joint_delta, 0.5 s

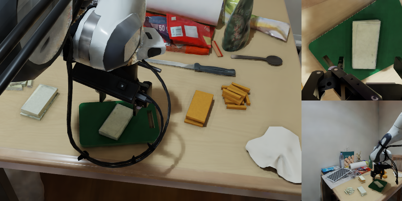R joints -7 31 -5 -114 6 145 3, 594 -134 59, 1 1 -100, 33 94 1, 82. Camera 22 -199 743, 66 -1 -75, 7 -99 8

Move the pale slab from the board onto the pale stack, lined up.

R507488493490492494507499
